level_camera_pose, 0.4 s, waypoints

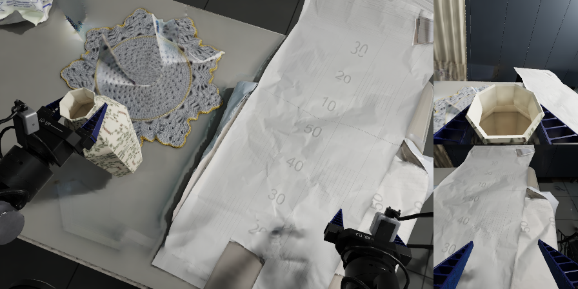R 317 897 173, 24 57 79, 95 3 -30, 103. L -256 755 389, 54 2 84, 83 -18 -53, 71. Camera 1053, 0 93 36, 100 0 0
R579724293524557579595503470103 L436689347554502584583482447071

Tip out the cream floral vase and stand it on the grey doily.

L463685336577500564561470427031
